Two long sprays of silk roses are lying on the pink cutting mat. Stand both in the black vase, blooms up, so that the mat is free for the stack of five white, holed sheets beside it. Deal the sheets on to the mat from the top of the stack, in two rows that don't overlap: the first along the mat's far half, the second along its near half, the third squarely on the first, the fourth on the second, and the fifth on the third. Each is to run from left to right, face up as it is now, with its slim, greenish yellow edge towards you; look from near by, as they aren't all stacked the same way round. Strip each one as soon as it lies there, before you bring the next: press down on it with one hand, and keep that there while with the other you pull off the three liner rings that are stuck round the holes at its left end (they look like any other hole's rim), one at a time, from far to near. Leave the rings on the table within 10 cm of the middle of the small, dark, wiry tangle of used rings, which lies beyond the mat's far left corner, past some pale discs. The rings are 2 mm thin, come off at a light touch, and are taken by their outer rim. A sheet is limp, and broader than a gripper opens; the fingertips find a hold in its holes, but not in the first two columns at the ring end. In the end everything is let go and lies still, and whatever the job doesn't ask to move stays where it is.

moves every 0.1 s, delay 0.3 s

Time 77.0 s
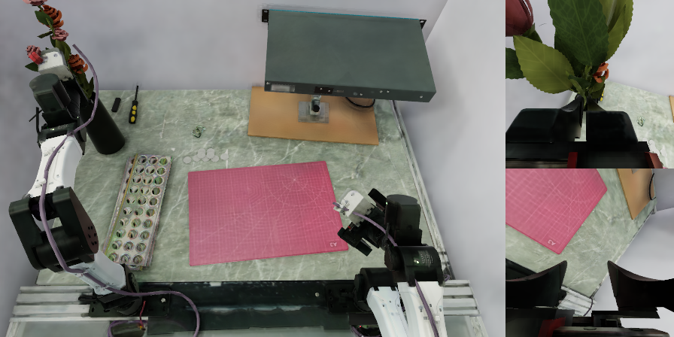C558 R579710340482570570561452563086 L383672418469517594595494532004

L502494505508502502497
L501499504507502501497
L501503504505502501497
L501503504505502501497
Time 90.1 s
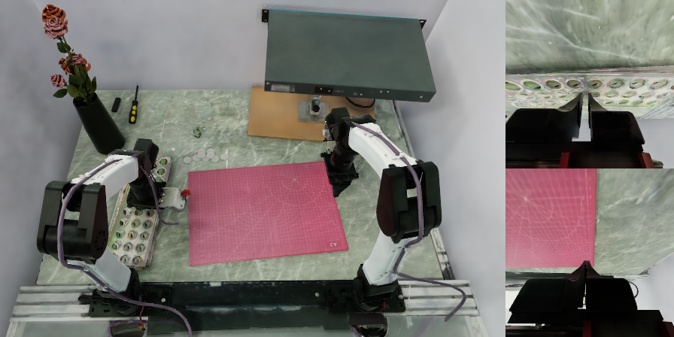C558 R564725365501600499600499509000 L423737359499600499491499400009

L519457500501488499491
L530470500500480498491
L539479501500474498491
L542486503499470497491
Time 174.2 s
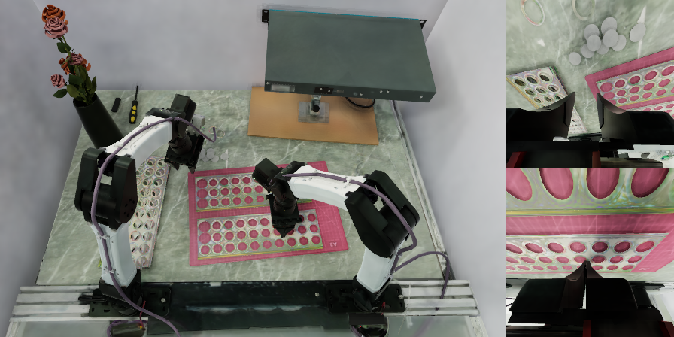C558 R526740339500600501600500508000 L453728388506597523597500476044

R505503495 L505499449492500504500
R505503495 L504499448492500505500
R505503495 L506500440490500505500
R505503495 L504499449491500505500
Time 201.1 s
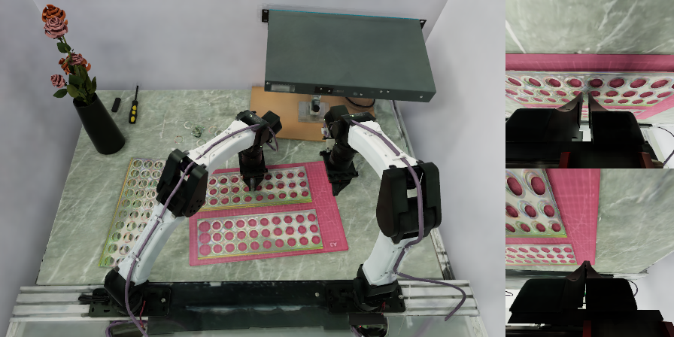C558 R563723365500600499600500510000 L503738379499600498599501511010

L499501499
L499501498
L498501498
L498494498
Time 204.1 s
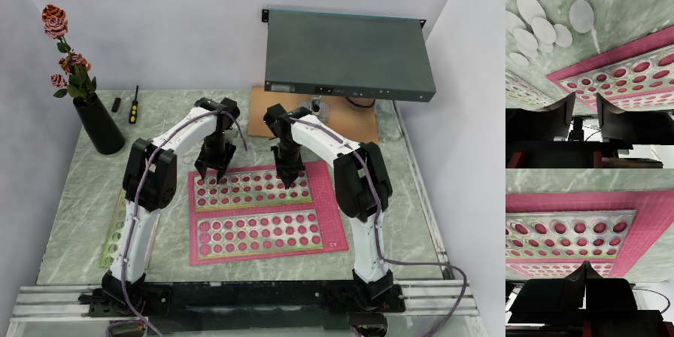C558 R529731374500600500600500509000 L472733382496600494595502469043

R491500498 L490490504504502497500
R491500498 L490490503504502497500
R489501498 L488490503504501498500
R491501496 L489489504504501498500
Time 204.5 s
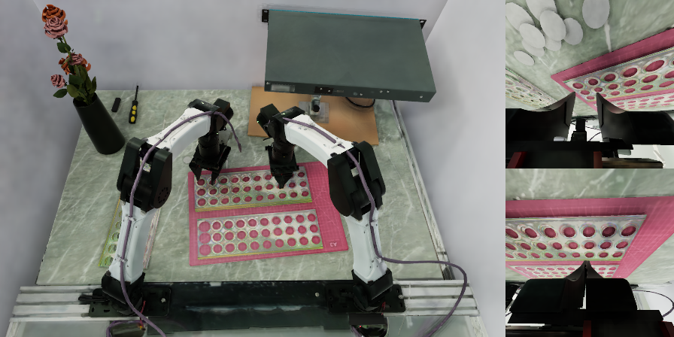C558 R525732375500600500600500509000 L468734382497600494595501469043

R494500496 L492488504504501498500
R497499495 L494487504504501497500
R498498496 L496487503503501497500
R498499496 L496486502503501498500
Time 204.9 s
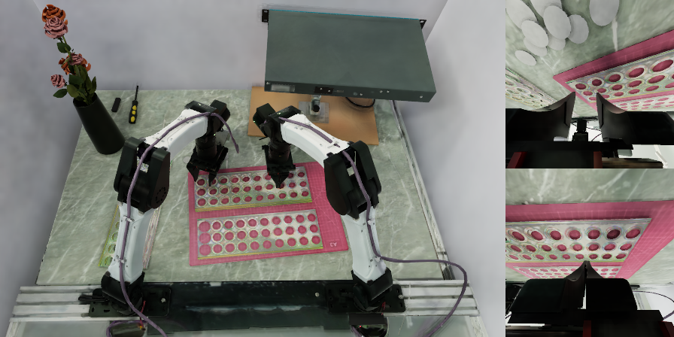C558 R523733375500600500600500509000 L466735382497600495595501468043

R498499496 L496486503503501498500
R498499497 L496487502502501498500
R499500498 L497491501
R499500499 L499498499
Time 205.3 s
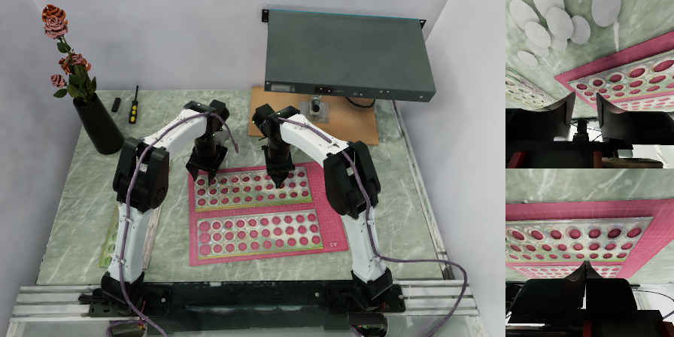C558 R523732375501600500600499508000 L466734383497600496595501468043

L500502498
L501503498
L501503498
L501503498
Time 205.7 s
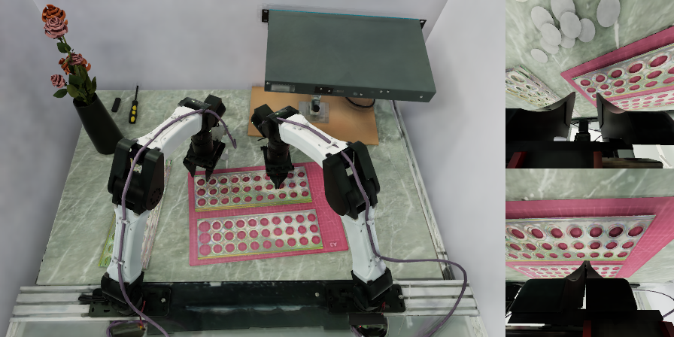C558 R522732374501600499600499509000 L465731384499600499595501468043

L501503498
L501503498
L501503498
L501503498
L501502499
L501502499
L501502499
L501502499
L501502500
L500502500
L500502500
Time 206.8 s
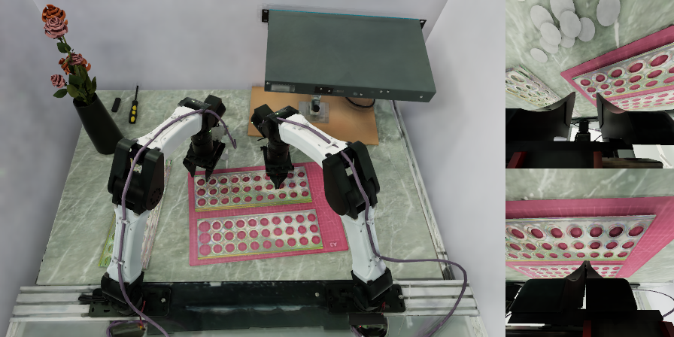C558 R522732374501600499600499509000 L465731384499600499595501467043

L500502500
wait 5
R499507502 L499507501
R498513503 L499512501
R498515504 L498513501
R498516503 L499515501
R499515502 L500513503
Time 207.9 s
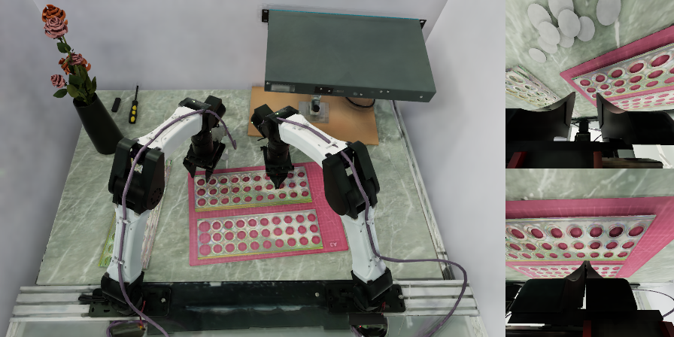C558 R522733374501600499600499509000 L465731383498600498595501467043

R500514501 L500511504
R501515499 L500511504
R503517496 L500511504
R503517496 L499510503
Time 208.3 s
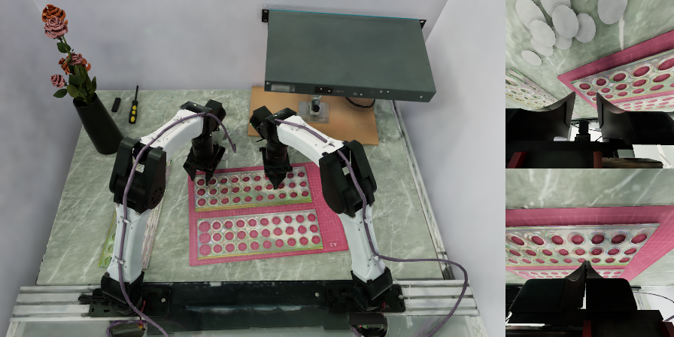C558 R521736376501600500600499509000 L464735383498600497595501467043

R503514496 L499510503
R503510496 L499510503
R503508496 L499508503
R503507495 L499506502
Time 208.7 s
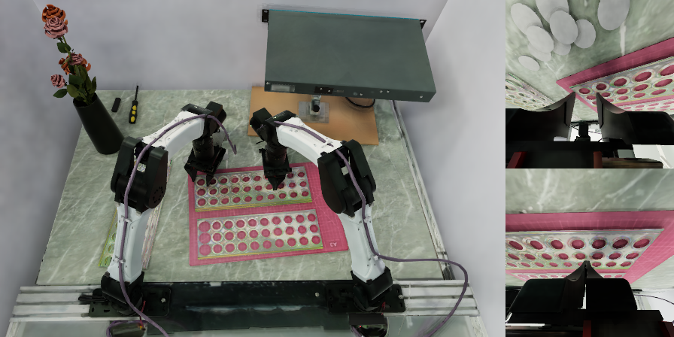C558 R521738376500600500600500509000 L465737383498600497595501467043

R503505496 L499505502
R502503498 L499505502
R502503498 L499505502
R501503498 L499505502
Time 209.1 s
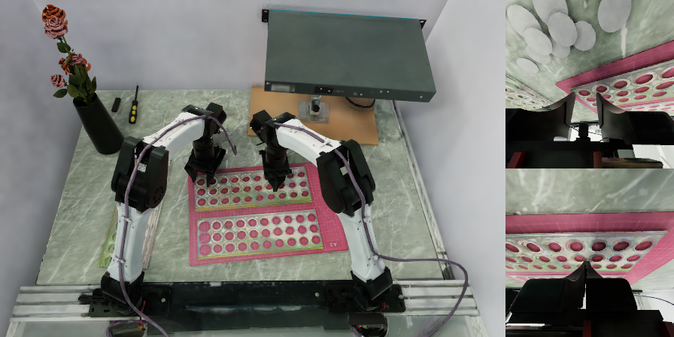C558 R521740376501600500600499509000 L465738383498600497595501467043

R502503498 L499505502
R502503498 L499504502
R502503498 L499504502501499500477
R502503498 L499504502501499500477
R502503498 L499505502501499500482
R501503498 L501504501501500499490
R501503498 L502504501501500499490
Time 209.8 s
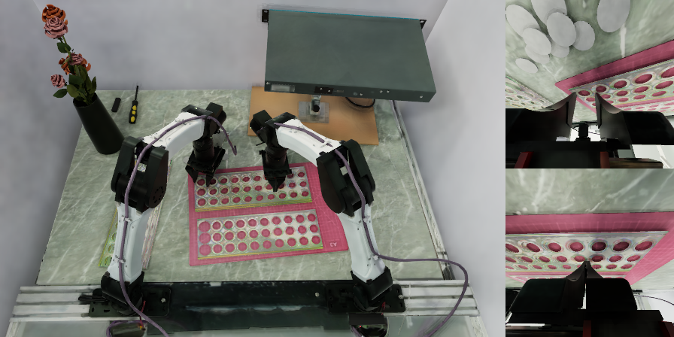C558 R521740376501600500600499509000 L464738384498600497595501468030

R501503498 L502504501501500499490
R502503498 L502497501
R501503498 L502489501
R501503498 L502482501
R501503498 L502475501
R502503498 L501469505503500499490
R501503498 L500465509504499499490
R501503498 L495467523510498498490
R501503498 L489468537515496497490
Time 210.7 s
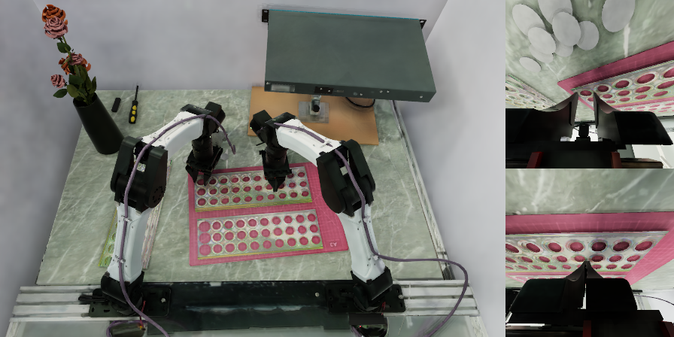C558 R521740376501600500600499509000 L464737384498600497595501468030

R502503498 L488474535514496497490
R502503498 L485475542517496497490
R501503498 L486477547519497497490
R501503498 L487477551521497497490
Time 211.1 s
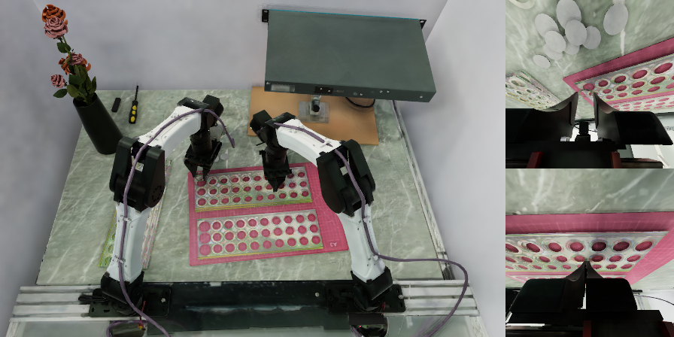C558 R521740376501600500600499509000 L463733387499600499595500470030

R501503498 L485477557523497497490
R501503498 L483478560524496497490
R502503498 L483478560524496497490
R502503498 L482479561524496497490
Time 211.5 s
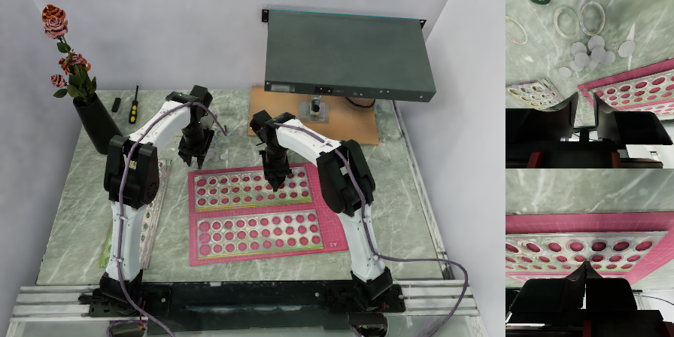C558 R521740376501600500600499509000 L459731397503599511597500475030

R502503498 L483480562524496498490
R501503498 L483481562523496498490
R501503498 L483482562523496498490
R502503498 L483482563524496498490
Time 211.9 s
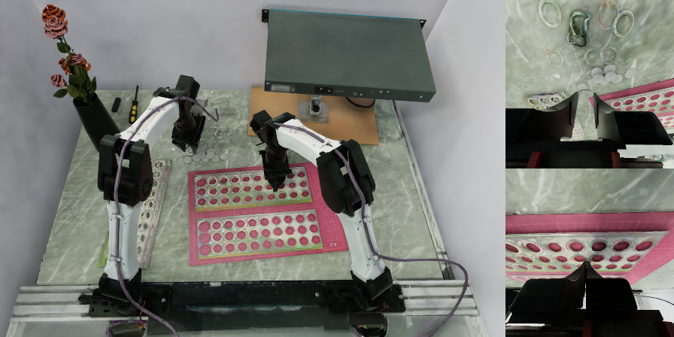C558 R521740376501600500600499509000 L453729410505596527598500480030

R502503498 L483480561524496498490
R502503498 L483480563524496498490
R501503498 L483480565524495498490
R501503498 L487480554521497498490
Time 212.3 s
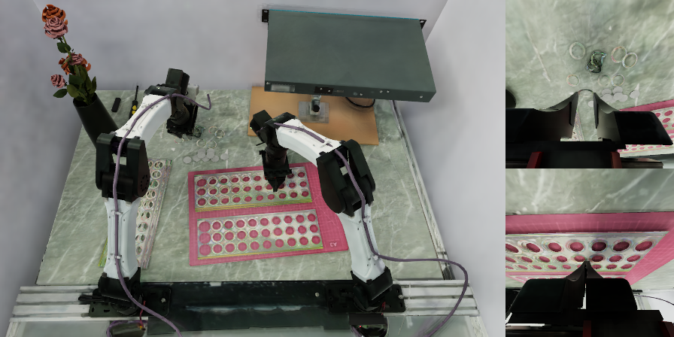C558 R521740376501600500600499509000 L448729423506591541599500485030

R501503498 L489485544517497499490
R502503498 L492489536514498499490
R502503498 L494494533512499500490
R502503498 L495498531511500500490
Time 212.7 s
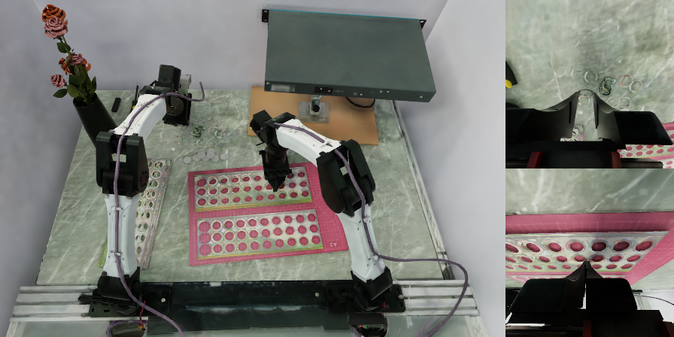C558 R521740376501600500600499509000 L443730436506584554599500490030

R501503498 L495495526510500500490
R501503498 L495490524510500500490
R502503498 L496482522510500500490
R502503498 L498479520510500500490
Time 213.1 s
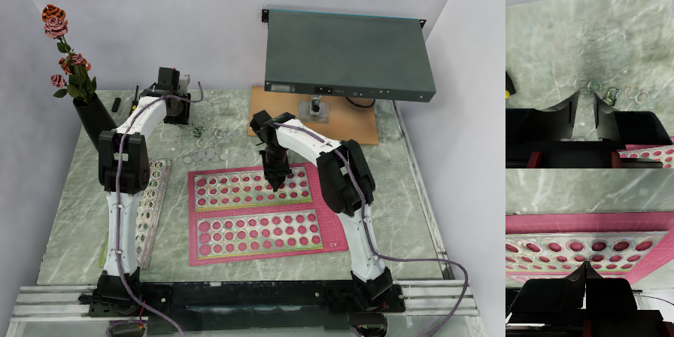C558 R521740376501600500600499509000 L442735440505582556600500491030

R501503498 L498480518509500500515
R502503498 L498480517508500500515
R502503498 L498481516508500500513
R502503498 L498481516508500500500
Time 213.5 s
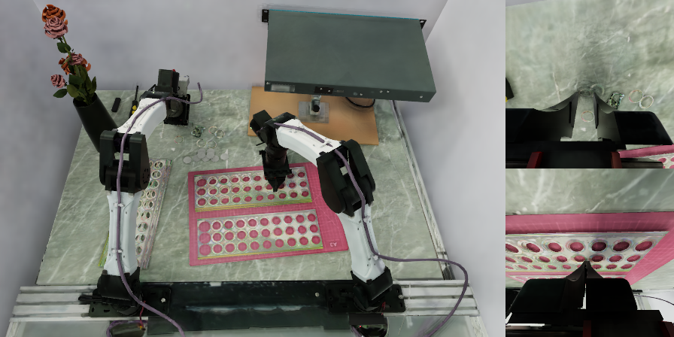C558 R521740376501600500600499509000 L441737441505582558600500491031

R502503498 L498482514507501500500
R501503498 L498486511505500500500
R501503498 L499491506503500500500
R502503498 L501487497500501501500
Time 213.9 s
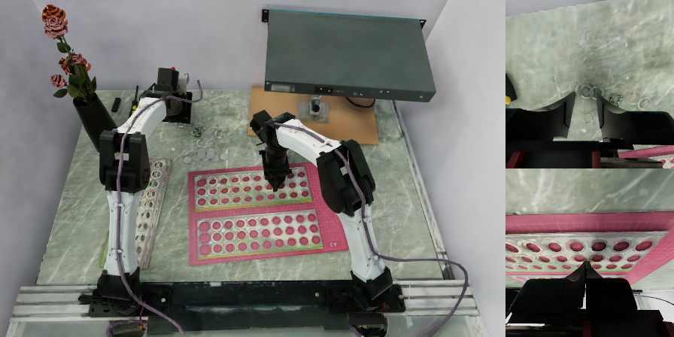C558 R521740376501600500600499509000 L441735444505580560600500491044

R502503498 L503482488
R501503498 L507480473493502502500
R501503498 L512478460489503502500
R502503498 L512476461490503502500
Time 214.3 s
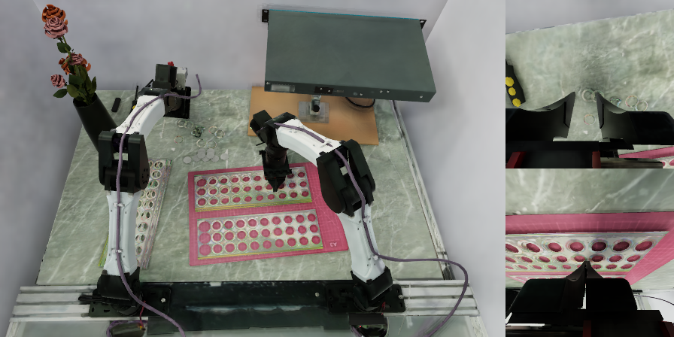C558 R521740376501600500600499509000 L441732446505577563600501491044

R501503498 L514478454488504503500
R501503498 L518487447486505504500
R501503498 L519496438482506504500
R502503498 L514499448484504504500
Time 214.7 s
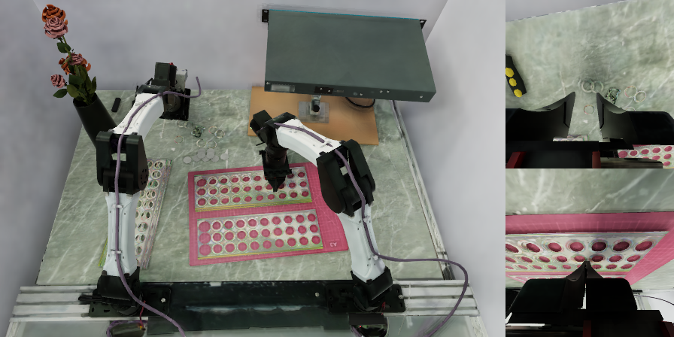C558 R521740376501600500600499509000 L441729441505581558599501490044

R502503498 L513497449485504504500
R501503498 L511496447485504504500
R502503498 L513495439483505505500
R502503498 L511492450486504504500
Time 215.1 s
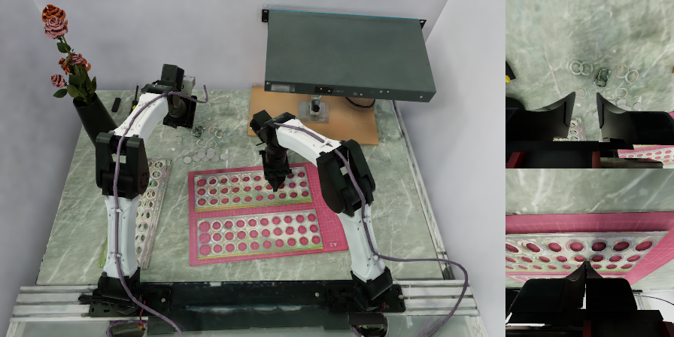C558 R521740376501600500600499509000 L446728430506588548599501485044

R502503498 L512492449486504504500
R501503498 L511494446485504505500
R502503498 L511496437482504505500
R502503498 L509494447485503505500
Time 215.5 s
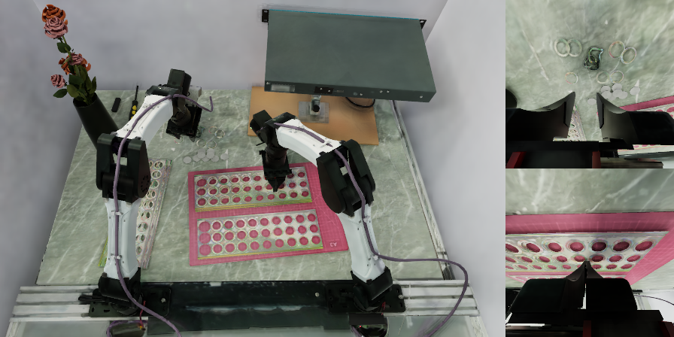C558 R521740376501600500600499509000 L451729418506593537598501480044

R501503498 L510493446485503505500
R501503498 L509494444484503505500
R502503498 L509495436481503506500
R502503498 L507494445484502505500
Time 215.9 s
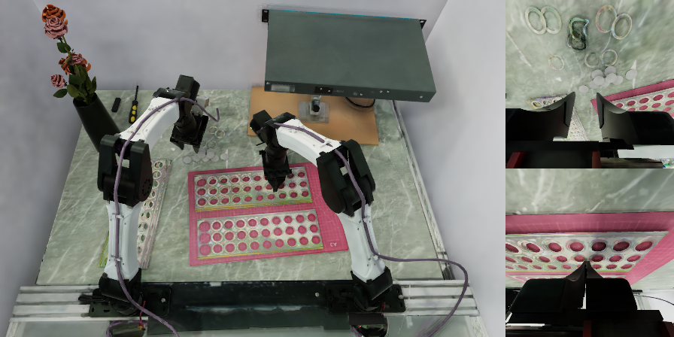C558 R521740376501600500600499509000 L455729408506597525597501475044

R502503498 L507494444485501505500
R502503498 L507494441485501505500
R501503498 L507494440484501505500
R502503498 L509495439486501504500
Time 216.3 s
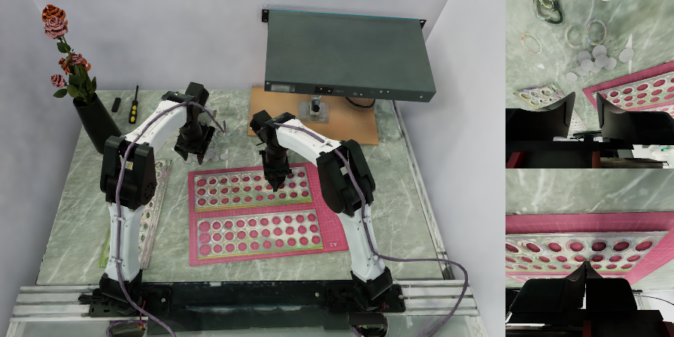C558 R521740376501600500600499509000 L459731397503599514595501470044

R502503498 L509498440488500504500
R502503498 L507501442491499503500
R502503498 L508500449494498502500
R501503498 L507502462497498501500
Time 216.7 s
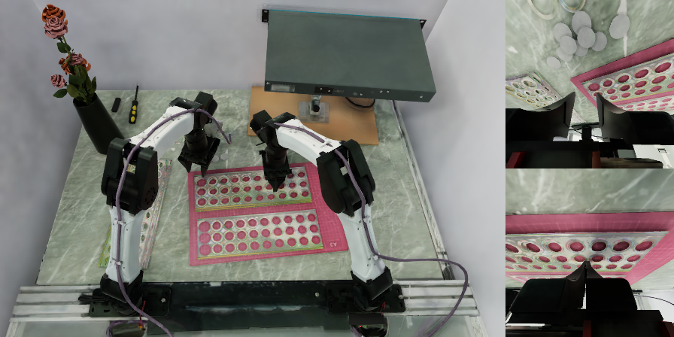C558 R521740376501600500600499509000 L461732386501600505595501467044

R501503498 L505503472498497501500
R502503498 L502506481498497501500
R502503498 L499507484497497501500
R501503498 L498506487497498501500
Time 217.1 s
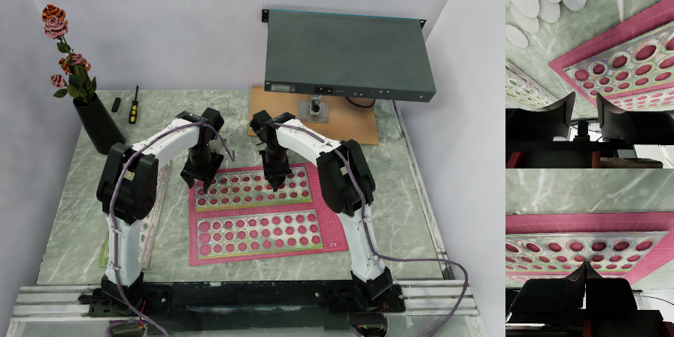C558 R521740376501600500600499509000 L464734375499600500594501466044

R501503498 L498507487496499502500
R502503498 L497507488496499502500
R502503498 L496508488495499502500
R501503498 L495508487494499503500
